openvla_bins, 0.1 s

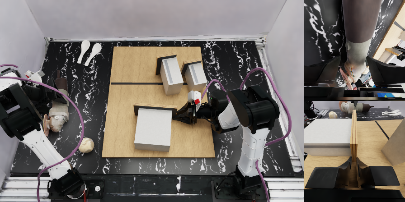R 102 62 1042, -99 -1 15, 9 -85 51, 13. L -411 19 1053, 46 16 87, 82 -46 -35, 90. Camera 953, 0 -51 -86

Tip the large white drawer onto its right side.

128 128 128 128 128 128 0 130 128 129 128 129 127 252
